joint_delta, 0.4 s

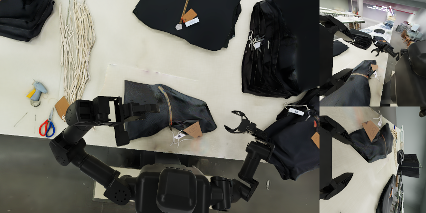R joints 16 -34 -32 -111 -10 19 87, 362 -348 53, 37 78 -51, 90 -44 -1, 94. L joints -97 60 -54 -105 40 -13 -84, 363 107 455, 2 -76 -65, -33 61 -72, 94. Camera 371 90 1232, 3 0 -100, 7 -100 1

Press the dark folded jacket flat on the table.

R501389415484431590539500
